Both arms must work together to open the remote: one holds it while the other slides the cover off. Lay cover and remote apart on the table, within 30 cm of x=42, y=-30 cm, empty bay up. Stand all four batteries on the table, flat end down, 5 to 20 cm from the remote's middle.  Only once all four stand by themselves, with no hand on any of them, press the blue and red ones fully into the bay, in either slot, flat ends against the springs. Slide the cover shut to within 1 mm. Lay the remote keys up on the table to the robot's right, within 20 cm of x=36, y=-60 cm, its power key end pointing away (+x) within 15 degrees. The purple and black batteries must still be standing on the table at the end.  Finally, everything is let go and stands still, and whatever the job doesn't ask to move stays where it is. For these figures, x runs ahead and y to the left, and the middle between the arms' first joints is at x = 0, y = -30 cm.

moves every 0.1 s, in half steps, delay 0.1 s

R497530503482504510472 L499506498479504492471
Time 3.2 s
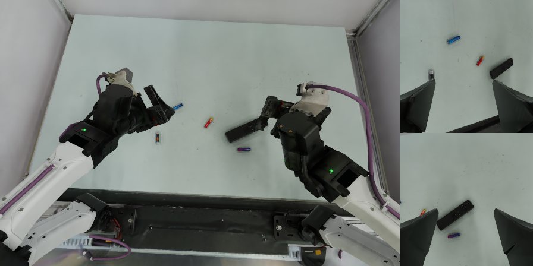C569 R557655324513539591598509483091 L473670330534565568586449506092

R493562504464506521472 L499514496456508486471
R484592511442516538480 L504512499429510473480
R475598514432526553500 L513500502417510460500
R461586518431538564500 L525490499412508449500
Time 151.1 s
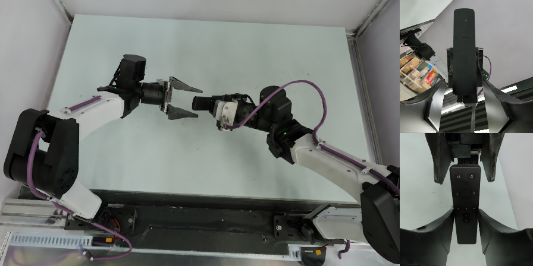C569 R511666335412526539518442580038 L502661332597526496519440578063

hold
hold
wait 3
L481512512496500501500
L464524525492498500500
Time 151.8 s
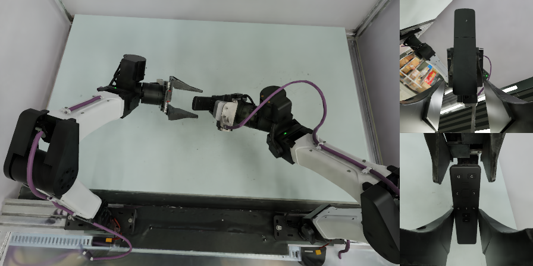C569 R511665335412526539518442579038 L502661332596526495520440578063

R525518505482514497490 L454532534496500501500
R551534512467528493490 L457534544502500499500
R587552518447548491490 L476522530506504498500
R616568524430564489490 L490508515508504498500
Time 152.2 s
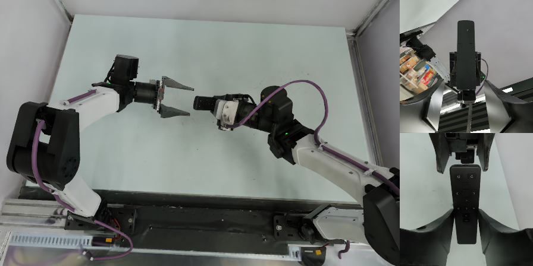C569 R515667335415531544523447582038 L495666337596527496519443580063

R627574529422576492490 L498500507506504498500
R629572527419580493490 L500496508
R626564523422584496490 L499496511
R625560521424586497490 L499496511
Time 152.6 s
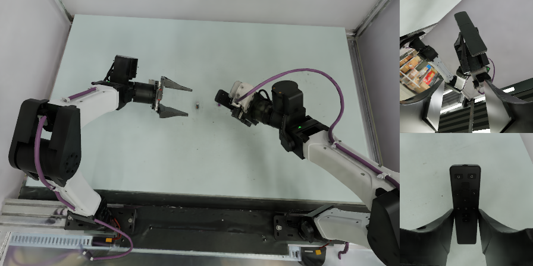C569 R533675340436550558551472581038 L495666336596527495520442579063

R627570519424588497490 L499496511
R628580516424588495490 L500502506
R629584512424590495490 L499504504
R628582508428592496490 L499502502
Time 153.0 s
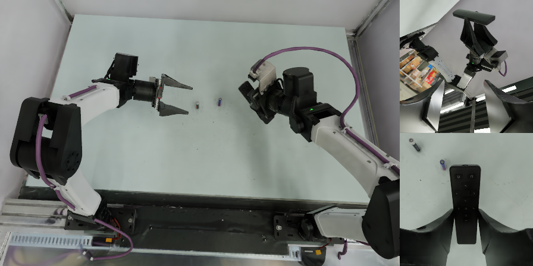C569 R551681345461569561580492560038 L495666337596526495520441578063

R621574508434590496490
R617568507440590495490
R604566507446580495490
R591564504453574495490
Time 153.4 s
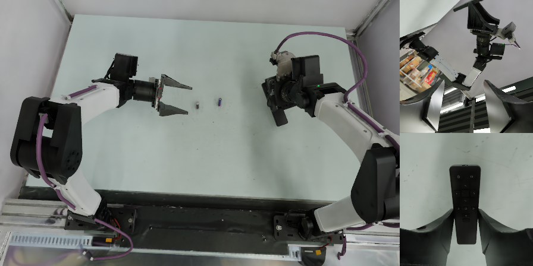C569 R567689350486584553597501524038 L495666338596526495520441578063

R572562497462560497490
R556558492468550497490
R537552485474534497490
R524544482479522498490
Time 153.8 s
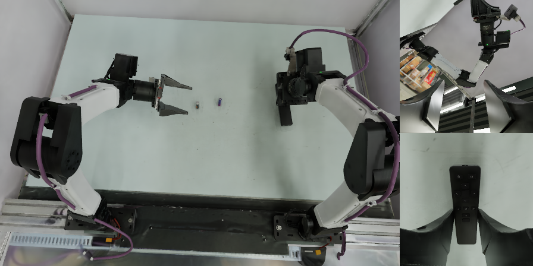C569 R575695351497590544600502501038 L495666338596526495520441578063

R518540482483516499490
R515540481485512498490
R515544475483510499490
R514548471480510497490
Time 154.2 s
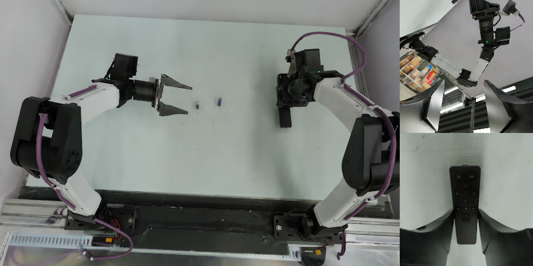C569 R575697351498591542600502499038 L495666338596526495520441578063

R516552468480510497490
R515552464479510498490
R515548466480508497490
R516544468482508497490
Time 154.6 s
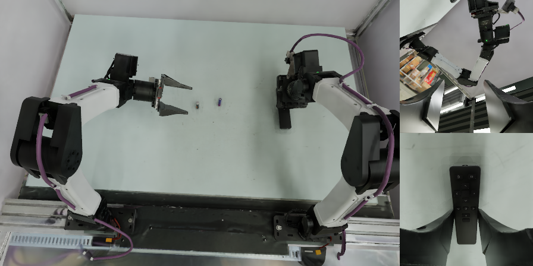C569 R575699350499591540600502499038 L495666338596526495520441578063

R514540469482508497490
R514540471483508499490
R514538471483508499490
R514538471483508499490
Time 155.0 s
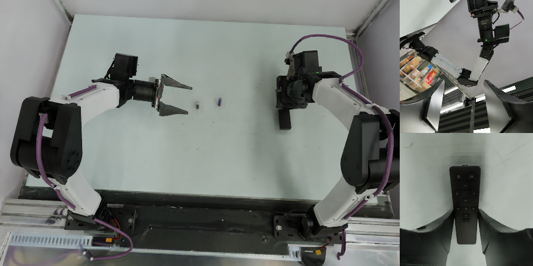C569 R575700350499592540600502498038 L495666338596526495520441578063

R512534471485508498490
R510524476489506497490
R504508486493504498490
R502502493
